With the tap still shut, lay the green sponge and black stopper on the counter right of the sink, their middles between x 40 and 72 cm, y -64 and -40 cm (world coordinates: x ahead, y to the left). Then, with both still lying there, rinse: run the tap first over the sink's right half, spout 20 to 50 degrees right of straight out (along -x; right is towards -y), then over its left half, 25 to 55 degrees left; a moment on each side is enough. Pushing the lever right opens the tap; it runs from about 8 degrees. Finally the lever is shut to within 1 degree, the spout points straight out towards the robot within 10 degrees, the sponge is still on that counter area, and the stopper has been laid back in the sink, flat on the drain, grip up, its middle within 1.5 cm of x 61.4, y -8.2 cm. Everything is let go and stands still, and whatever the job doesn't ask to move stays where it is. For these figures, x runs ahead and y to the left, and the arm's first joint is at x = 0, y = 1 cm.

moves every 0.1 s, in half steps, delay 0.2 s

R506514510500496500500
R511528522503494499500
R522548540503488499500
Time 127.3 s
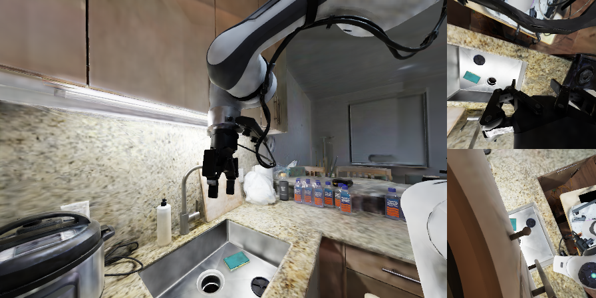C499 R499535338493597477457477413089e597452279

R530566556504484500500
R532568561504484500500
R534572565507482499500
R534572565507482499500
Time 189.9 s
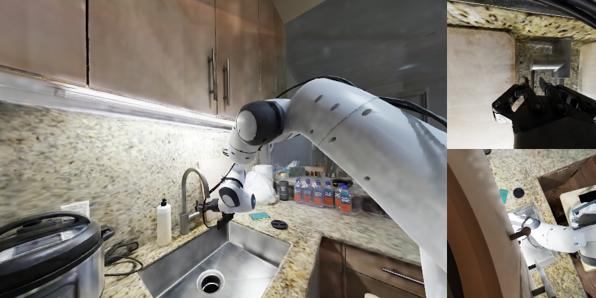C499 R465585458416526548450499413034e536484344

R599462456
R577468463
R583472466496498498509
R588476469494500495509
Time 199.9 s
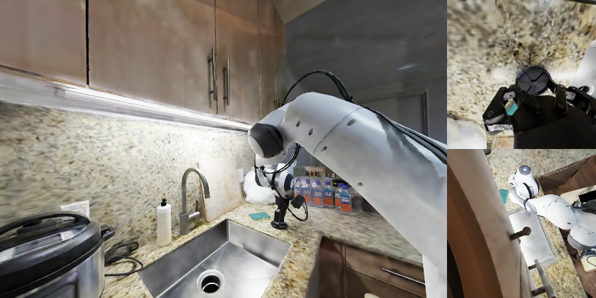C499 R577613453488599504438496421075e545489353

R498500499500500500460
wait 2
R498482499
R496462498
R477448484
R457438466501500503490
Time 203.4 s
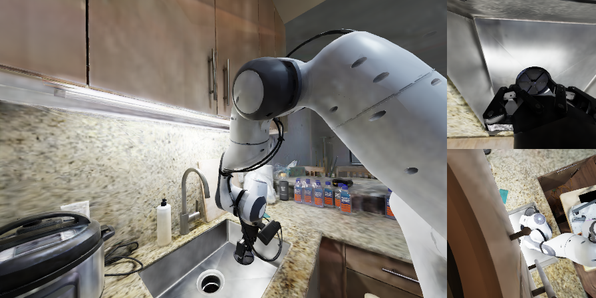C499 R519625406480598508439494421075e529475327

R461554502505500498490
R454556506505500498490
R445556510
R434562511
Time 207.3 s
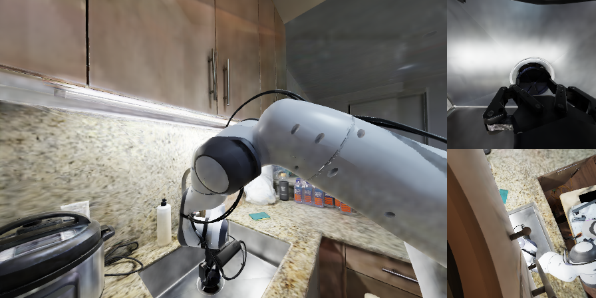C499 R483649412488599504438496422075e510504329

hold
R501502503
R499506506
R499510506
R499512506
R500514504502498501514
R500514504503498499514
R500510504503498499514
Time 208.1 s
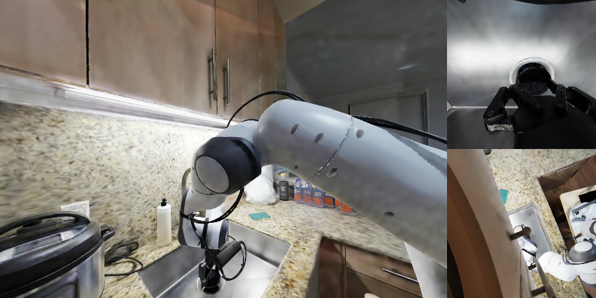C499 R483650412488599503438495422075e510505329

R501508507503498499508
R509490500508498506500
R517476493514498512500
R539466473514498512500
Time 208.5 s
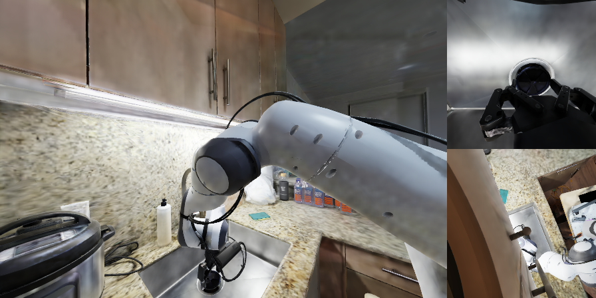C499 R483650413487599505438496422089e511504330

R560456448509498509500
R568450438504498506500
R572442434
R574434430
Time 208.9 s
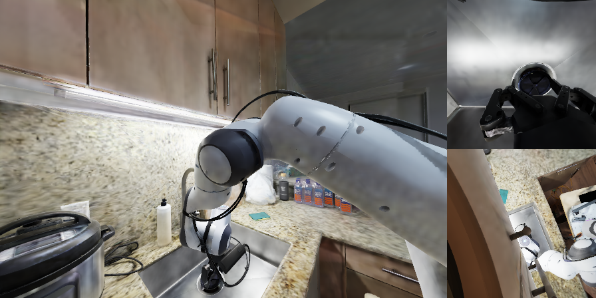C499 R489648409484598510438497422089e513499330

R579430428
R560442441
R562418449
R566392455
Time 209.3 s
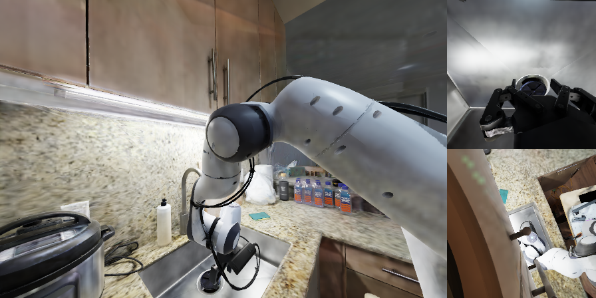C499 R497643403483598509438497422089e518490329

R567362465
R569340470
R550372467
R540382457495500504500
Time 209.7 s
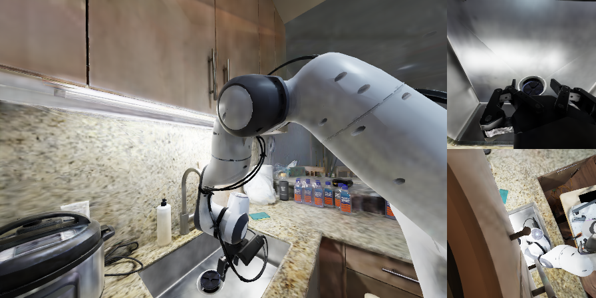C499 R505628403484598511439499421089e525479325

R538390457494502504500
R536406460495502502500
R529418461494502504500
R518448460494502504500
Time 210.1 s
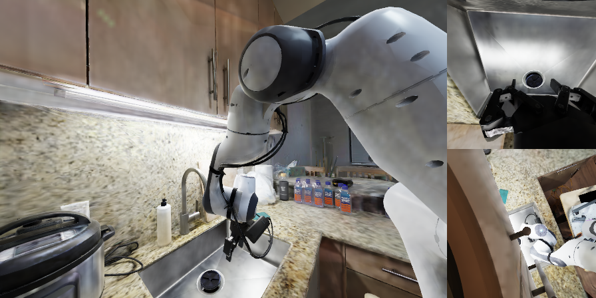C499 R511610403484598512439500420089e536466318

R513472462494502504500
R508488466494502504500e532480490
R507496472
R507498477
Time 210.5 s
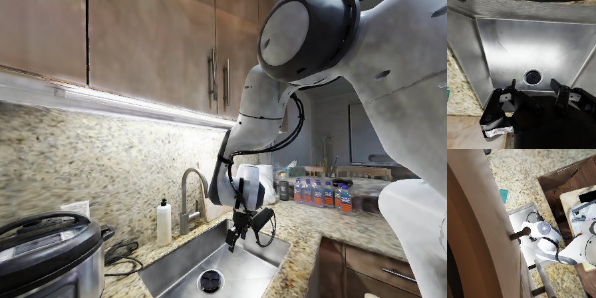C499 R512606401483598511439499420089e541462315

R504496479
R503496481
R500494487
R499496493
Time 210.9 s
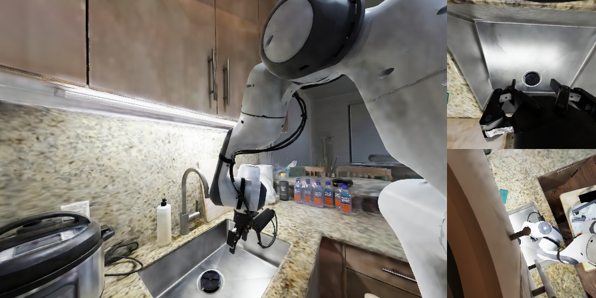C499 R513606399483598510439497421089e543461314

R499498497
hold
hold
R501502503
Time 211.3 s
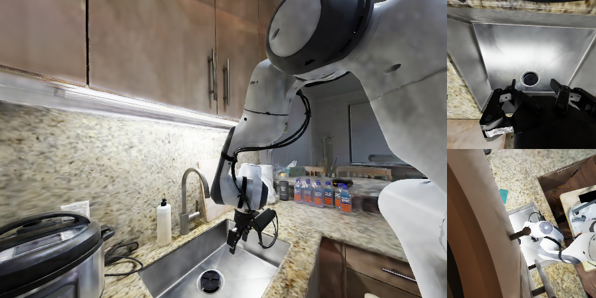C499 R513605397481598509439496421089e544460314

R503502504
R503502504
R503502504
R503502504
R503502504
R503502504
R501502503
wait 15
